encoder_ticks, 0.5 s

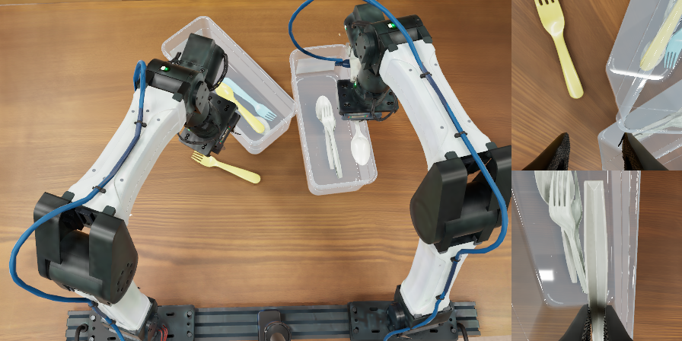R joints 13 116 105 -80 0 11, 373 -172 138, -3 -1 -100, 2 -100 1, 8. L joints -22 102 88 -66 14 -78, 333 81 145, 5 -28 -96, 83 -52 20, 33. Camera 21 29 903, 31 0 -95, -2 -100 0
2192,3364,3239,1137,2052,2173,8,1800,3214,3049,1299,2207,1162,33

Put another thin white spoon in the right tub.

2229,3417,3342,1102,2050,2175,0,1859,3204,2945,1355,2231,1139,34
